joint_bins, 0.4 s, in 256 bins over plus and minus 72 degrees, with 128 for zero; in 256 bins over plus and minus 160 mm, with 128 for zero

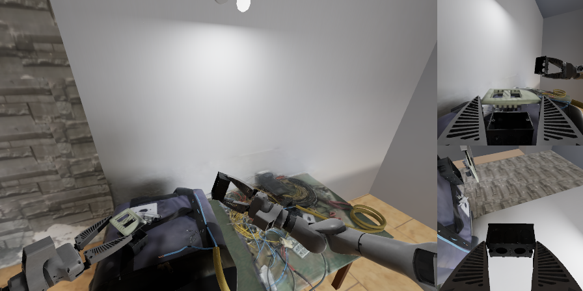R joints -33 -45 -70 -64 -34 44 -40, 463 -10 517, 51 84 17, 16 -29 94, 95. L joints 108 42 -18 -86 -49 -26 -54, 311 354 474, 81 -59 -5, -59 -81 0, 116. Base. Camera -110 24 969, 91 0 -41, 0 -100 1

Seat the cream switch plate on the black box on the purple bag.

128 128 128 128 128 128 128 195 124 126 131 134 129 125 125 235 128 128 128
